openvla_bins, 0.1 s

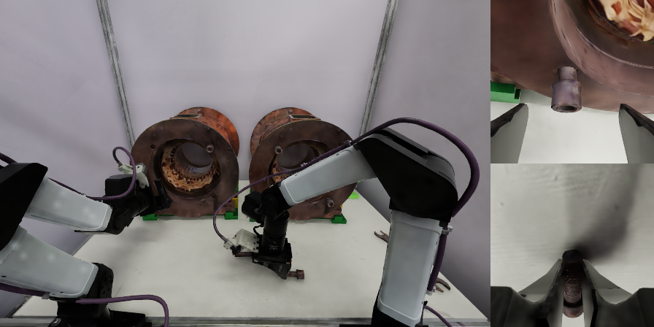R 100 302 552, -7 92 38, 11 -37 92, 13. L -307 137 704, 4 -13 99, 97 -25 -7, 73. Camera 500, 0 -93 -37

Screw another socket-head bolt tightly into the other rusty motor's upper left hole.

123 117 127 131 145 146 0 141 124 113 130 139 110 214
